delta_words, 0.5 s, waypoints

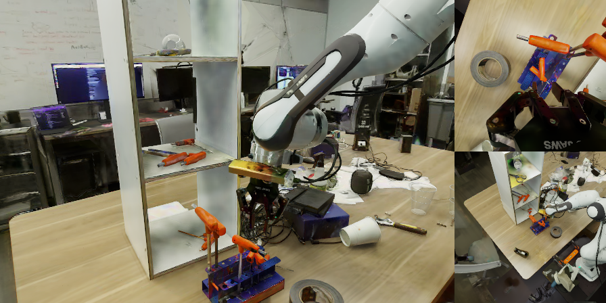R 81 403 662, -9 98 -15, -90 -2 44, 31. Camera 596, 0 29 96, 100 1 0

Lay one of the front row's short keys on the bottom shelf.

R left 3 down 2 near 13 tipnear 2 cw 1 open 1
